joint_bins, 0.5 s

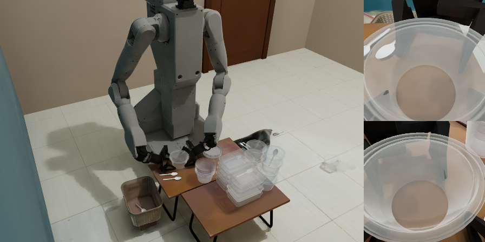R joints 18 -23 5 74 1 24 58, 340 -213 20, 32 85 -42, 94 -35 0, 88. L joints 7 14 -51 -65 -3 -13 44, 347 -150 22, -5 -91 -42, -100 5 0, 88. Torso joints -565. Base. Camera 1662 -852 1338, -73 39 -56, 47 88 0

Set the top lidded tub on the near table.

135 123 122 134 120 130 133 254 125 138 132 113 132 131 134 255 128 128 128 128
